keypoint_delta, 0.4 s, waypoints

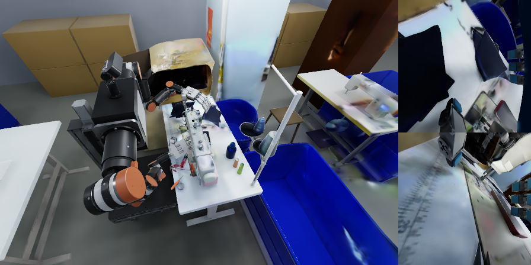R -121 1008 824, -3 72 69, -100 -7 3, 141, tips -101 -34 150, -164 -201 127, -134 -218 125, -105 -237 123. L -51 945 1132, 2 100 5, 100 -3 3, 141, tips -104 36 147, -156 203 128, -125 218 128, -93 232 128. Camera 1038, 0 74 67, 100 0 0

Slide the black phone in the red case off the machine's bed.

R506505502487498501517503500t501493498i514518511m514520511r499499499 L500500500504500499495500499t500500500m500500500r500500500
